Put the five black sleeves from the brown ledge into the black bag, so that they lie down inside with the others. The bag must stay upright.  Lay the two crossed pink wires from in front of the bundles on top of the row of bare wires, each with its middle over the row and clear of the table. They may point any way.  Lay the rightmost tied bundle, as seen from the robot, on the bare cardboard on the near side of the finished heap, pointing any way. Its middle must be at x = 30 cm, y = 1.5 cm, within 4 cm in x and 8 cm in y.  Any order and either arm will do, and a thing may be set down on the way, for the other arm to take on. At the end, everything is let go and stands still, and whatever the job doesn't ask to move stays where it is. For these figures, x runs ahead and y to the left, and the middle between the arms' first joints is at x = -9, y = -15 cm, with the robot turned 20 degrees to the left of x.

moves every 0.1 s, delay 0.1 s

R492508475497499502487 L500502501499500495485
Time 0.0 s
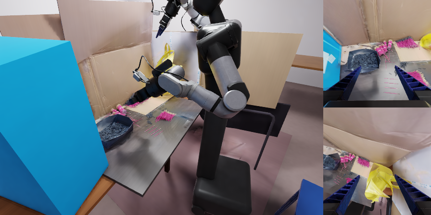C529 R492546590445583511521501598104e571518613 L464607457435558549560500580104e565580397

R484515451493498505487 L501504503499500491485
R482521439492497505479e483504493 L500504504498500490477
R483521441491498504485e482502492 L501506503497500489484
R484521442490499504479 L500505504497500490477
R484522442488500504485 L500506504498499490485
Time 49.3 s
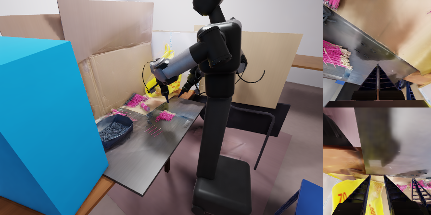C529 R535654565457588518463501407040e634589563 L511653537516599501495500600005e504572472

L459474447500500512500
L463473450501501511500
L462475449500501510500
L461476449500501510500
L461480449500501509500
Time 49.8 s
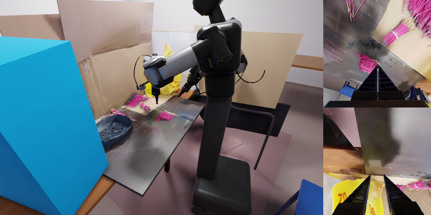C529 R535654565457588518463501407040e634589563 L490640510497600500495500600006e494565447

L460483449500500508500
L458489450500500507500
L457493451500500506500
L457496451500500504500
L456498451500499504500
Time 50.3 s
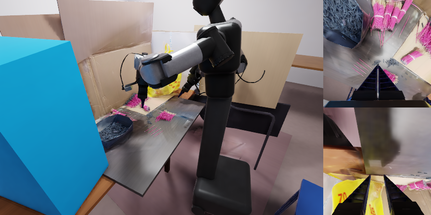C529 R535654565457588518463501407040e634589563 L468634484484599500497500600006e494555423

L455499450500498504500e511493474
L456500450500499503500e511496478
L456502450500498503500
L456503451500498504500
L465517461500499503500
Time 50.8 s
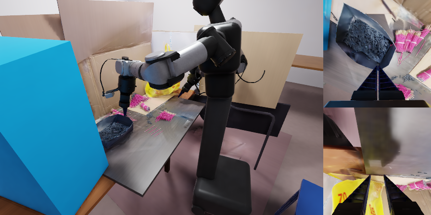C529 R535654565457588518463501407040e634589563 L445634459478598500497499600006e498551412

L473531470
L485543483
L491547490
L498529496
L500509497
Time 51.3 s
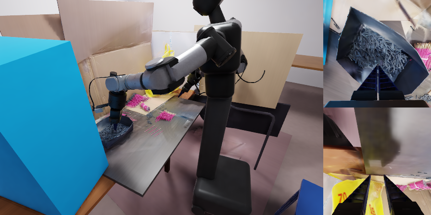C529 R535654565457588518463501407040e634589563 L435651448476597500496499600006e499558415

hold
hold
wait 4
L500500500500500501514
L500500500500500501512
L501497500500500500507
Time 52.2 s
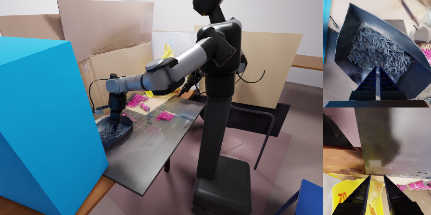C529 R535654565457588518463501407040e634589563 L435652448475597500496499600014e499558415

L500494500
L504475503500499500514
L507458505500499500514
L506451507500501501521
L508452507500501500514
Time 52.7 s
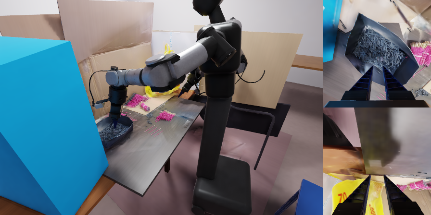C529 R535654565457588518463501407040e634589563 L437640449476597499495500600034e499553412

L505471505500501500508
L501491503
L502501500
hold
hold
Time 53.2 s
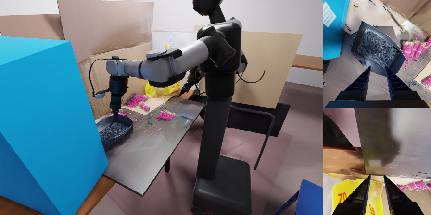C529 R535654565457588518463501407040e634589563 L438630450476597499496500600045e499548409

hold
hold
hold
hold
hold
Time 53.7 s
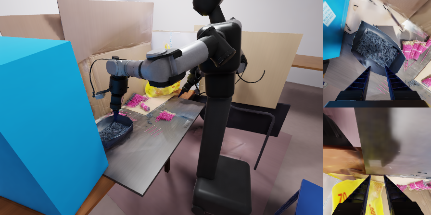C529 R535654565457588518463501407040e634589563 L438631450476597499496500600045e499548409

hold
hold
hold
hold
hold
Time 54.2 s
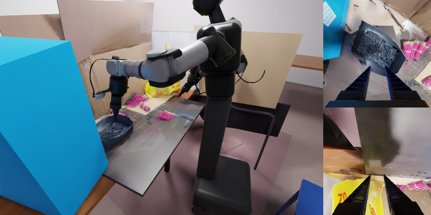C529 R535654565457588518463501407040e634589563 L438631450476597499496500600045e499548409

done
